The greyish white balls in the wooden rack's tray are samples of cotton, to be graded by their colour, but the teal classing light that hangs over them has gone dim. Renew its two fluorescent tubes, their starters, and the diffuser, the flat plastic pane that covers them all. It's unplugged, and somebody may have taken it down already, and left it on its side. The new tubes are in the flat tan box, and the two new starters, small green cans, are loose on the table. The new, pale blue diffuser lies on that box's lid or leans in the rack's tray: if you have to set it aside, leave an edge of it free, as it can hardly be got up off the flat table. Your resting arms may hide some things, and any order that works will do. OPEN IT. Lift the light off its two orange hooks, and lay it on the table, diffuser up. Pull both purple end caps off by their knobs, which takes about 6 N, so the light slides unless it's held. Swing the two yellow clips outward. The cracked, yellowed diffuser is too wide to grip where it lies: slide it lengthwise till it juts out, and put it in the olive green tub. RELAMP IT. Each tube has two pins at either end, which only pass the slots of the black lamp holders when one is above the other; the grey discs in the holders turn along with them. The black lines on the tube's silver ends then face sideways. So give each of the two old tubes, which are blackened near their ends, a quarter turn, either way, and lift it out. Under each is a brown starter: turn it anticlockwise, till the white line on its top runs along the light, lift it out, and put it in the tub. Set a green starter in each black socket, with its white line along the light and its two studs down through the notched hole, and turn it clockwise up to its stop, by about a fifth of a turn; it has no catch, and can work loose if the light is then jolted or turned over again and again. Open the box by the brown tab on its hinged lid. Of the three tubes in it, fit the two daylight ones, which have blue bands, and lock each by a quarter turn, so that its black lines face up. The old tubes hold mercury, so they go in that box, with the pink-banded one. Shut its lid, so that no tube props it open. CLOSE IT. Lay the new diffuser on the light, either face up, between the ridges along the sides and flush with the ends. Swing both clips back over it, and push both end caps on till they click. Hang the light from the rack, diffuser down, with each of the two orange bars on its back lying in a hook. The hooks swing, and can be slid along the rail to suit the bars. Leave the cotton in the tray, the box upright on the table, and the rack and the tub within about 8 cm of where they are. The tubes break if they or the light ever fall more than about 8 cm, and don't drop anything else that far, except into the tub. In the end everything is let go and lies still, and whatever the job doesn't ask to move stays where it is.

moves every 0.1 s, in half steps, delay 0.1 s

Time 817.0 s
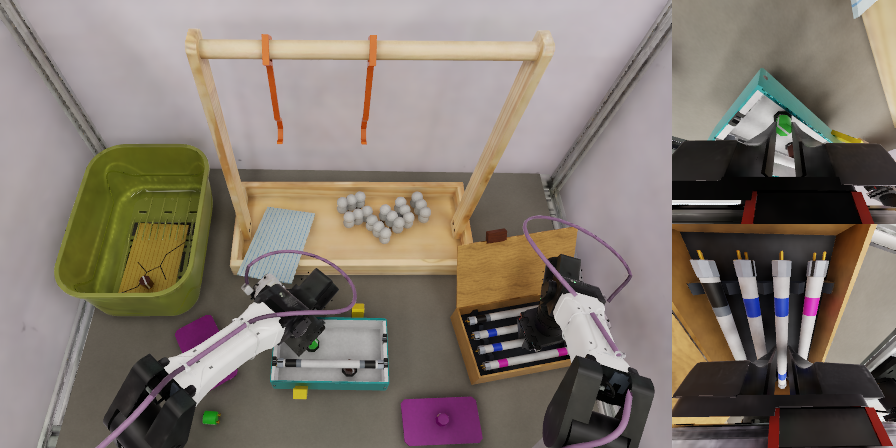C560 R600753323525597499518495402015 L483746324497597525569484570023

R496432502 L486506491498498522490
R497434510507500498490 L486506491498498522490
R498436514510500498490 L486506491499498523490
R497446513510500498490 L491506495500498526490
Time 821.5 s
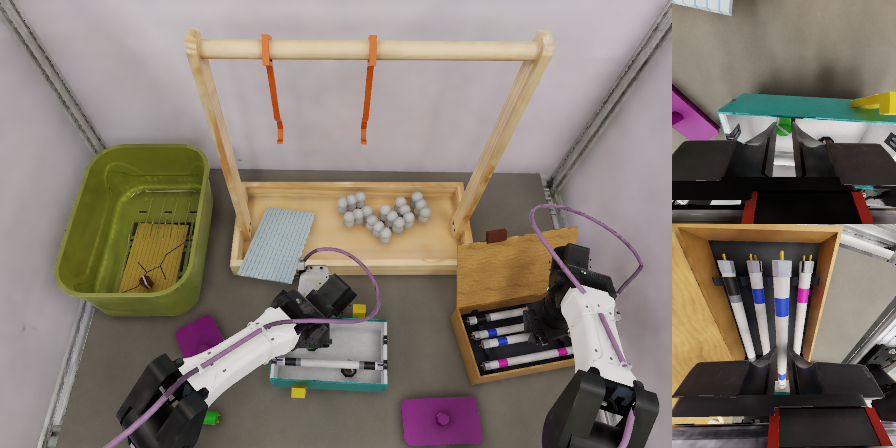C560 R600742324525597500518495402015 L486746325500594535600502496023

L514506493497576497490
L510506491497578497490
L510506488497578497490
L506506487496570499490
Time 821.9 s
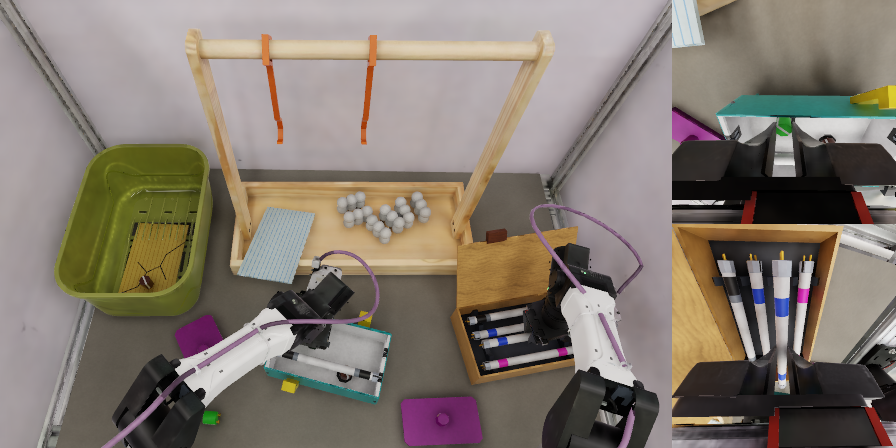C560 R600742324525597500518495402015 L487746326508593535596502473024

L502506486496562499490
L502506486496548499490
L500506484494536498490
L500506484494528498490
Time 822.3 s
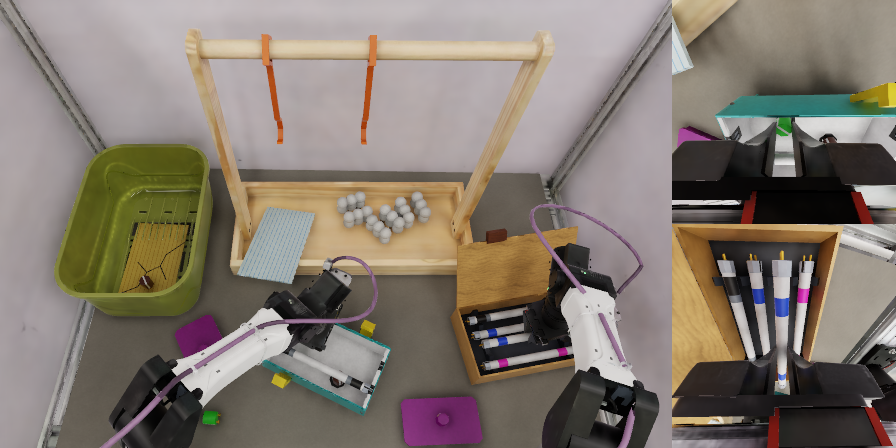C560 R600742324525597500518495402015 L487746326514594532590502455024

L499506486494524498490
L499506486495522496490
L499506486494520498490
L500506484495520496514
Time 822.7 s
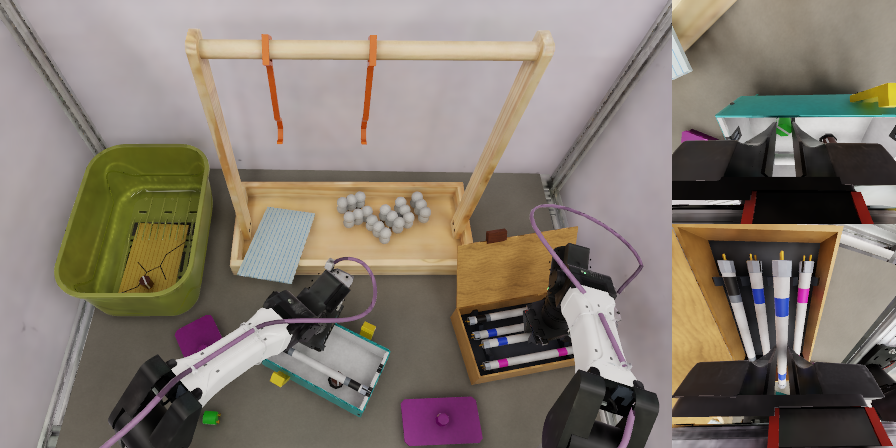C560 R600742324525597500518495402015 L487746326515594532588502453024

L500506484496520499511
L500506484496520499510
L504494493498514496500
L509482502502508491500
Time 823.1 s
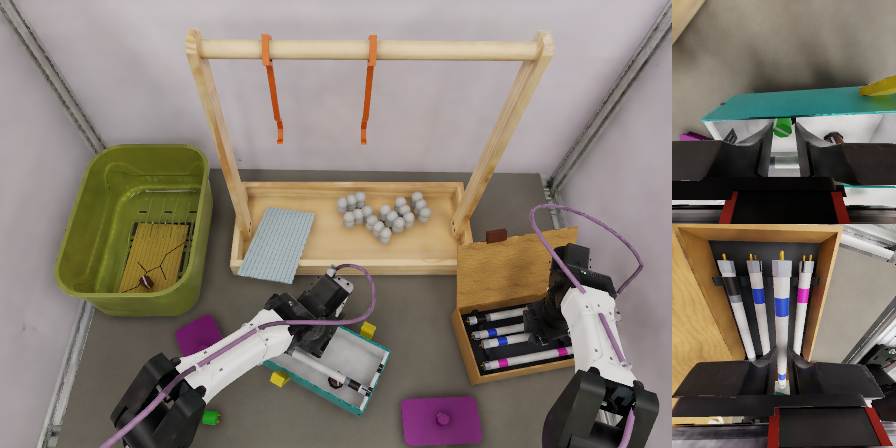C560 R600742324525597500518495402015 L487750323515595527585502447034

L506480505504504493500
L502464504504500495500
L497446503
L498430506504496495500
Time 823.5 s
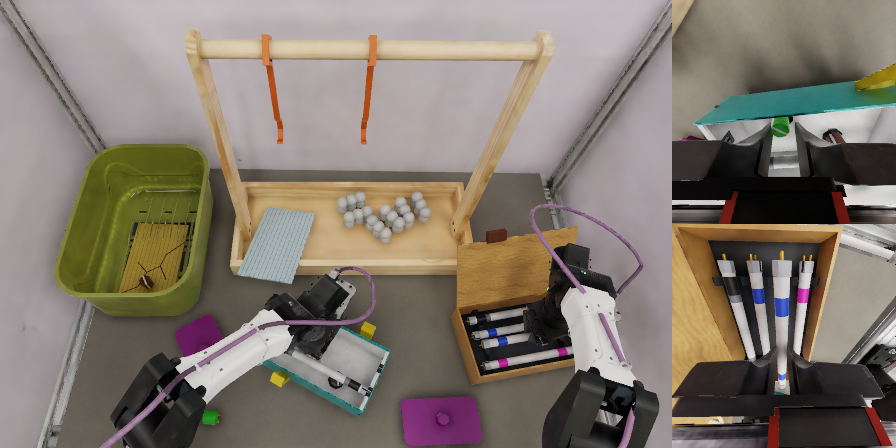C560 R600742324525597500518495402015 L487749322516595525583501444034

L504416511507496495500
L508426515508496494500
L504446511507496495500
L498466506
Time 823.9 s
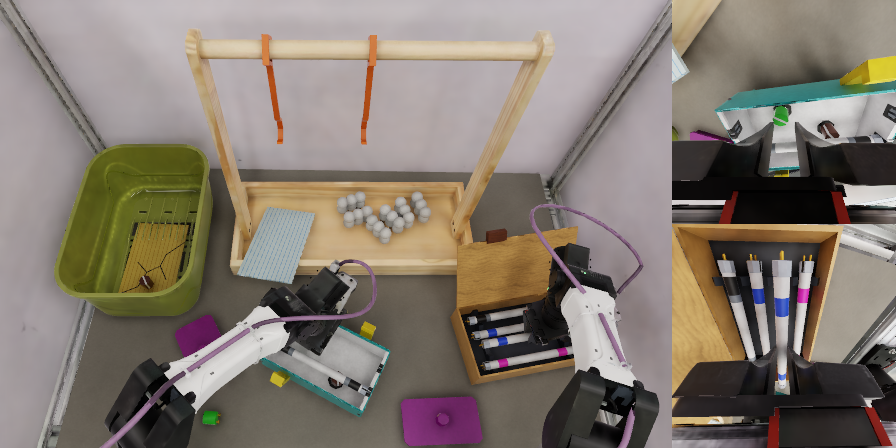C560 R600742324525597500518495402015 L488742323518595526583500444034

L499474504
L501474508504496498500
L502476510505496497500
L502480507505496497500
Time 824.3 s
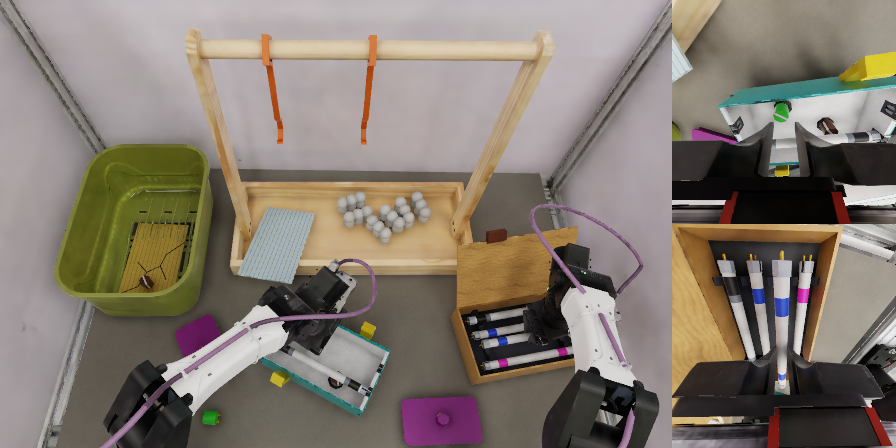C560 R600742324525597500518495402016 L487740323518595526583500444034

L501488506
L500496503
hold
L499504502
